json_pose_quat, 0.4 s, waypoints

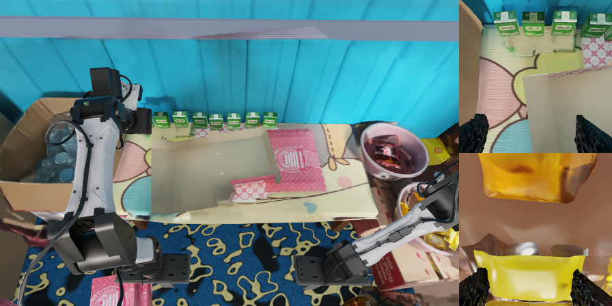R 168 -625 27, 0 0 -100, -8 -100 0, 59. L 338 306 264, 57 0 -82, 0 -100 0, 64. Camera -147 49 854, 55 -1 -83, 1 -100 1
{"right": {"position": [0.168, -0.625, 0.027], "rotation": [0.000, -0.999, 0.039, 0.002], "gripper": 0.059}, "left": {"position": [0.338, 0.306, 0.264], "rotation": [0.002, -0.954, 0.000, -0.300], "gripper": 0.064}}

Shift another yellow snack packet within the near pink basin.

{"right": {"position": [0.175, -0.625, 0.060], "rotation": [0.005, -0.999, 0.039, 0.003], "gripper": 0.057}, "left": {"rotation": [0.001, -0.954, 0.000, -0.301]}}
